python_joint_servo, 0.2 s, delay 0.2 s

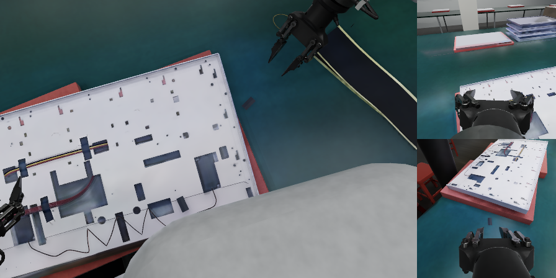R joints 25 31 -90 75 39 27 -71, 399 -242 108, -30 57 -77, 88 47 0, 40. L joints 115 -69 -73 -136 -24 33 32, 303 334 214, 80 -22 -56, -27 -96 0, 89. Camera 110 -7 1065, 18 -5 -98, -28 -96 0
right.servo_j([0.432, 0.542, -1.564, 1.303, 0.678, 0.477, -1.240])
right.gripper.move(0.040)
left.servo_j([2.015, -1.204, -1.276, -2.372, -0.427, 0.574, 0.567])
left.gripper.move(0.089)

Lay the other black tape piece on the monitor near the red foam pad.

right.servo_j([0.393, 0.570, -1.574, 1.315, 0.650, 0.475, -1.175])
right.gripper.move(0.035)
